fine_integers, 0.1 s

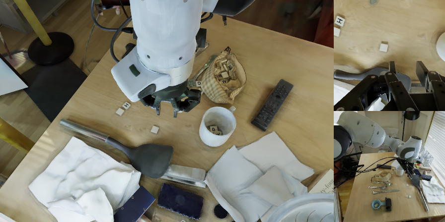R 712 -1 132, -3 0 -100, 16 99 0, 37. Camera 961 -1 596, -47 0 -88, 0 100 0
71176,-80,13228,-2510,-31010,38,3656

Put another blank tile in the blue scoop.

70459,-2847,10441,-4297,-31029,53,3596
